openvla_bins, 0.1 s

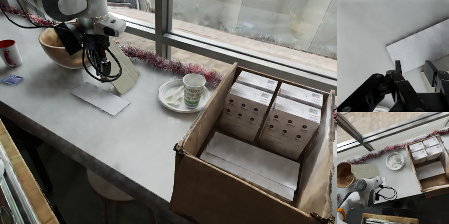R -227 -122 772, -9 70 70, -55 -63 55, 40. Camera 603, 2 -74 -68

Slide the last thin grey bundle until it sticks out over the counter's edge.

121 126 133 127 125 125 117
